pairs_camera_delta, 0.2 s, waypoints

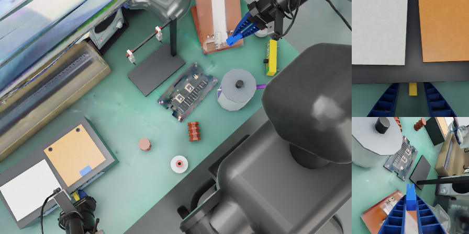R 204 -272 1088, -67 48 57, -73 -29 -62, 16. L -347 274 1134, -37 -34 86, 81 -58 12, 40. Camera 1202, 0 -19 -98

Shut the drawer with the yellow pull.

R: position x=+0 y=+0 z=+0 rotation rx=+0.0 ry=+0.1 rz=+0.1 grip=-16 | L: position x=+2 y=+1 z=+0 rotation rx=+0.1 ry=+0.1 rz=-0.2 grip=+1
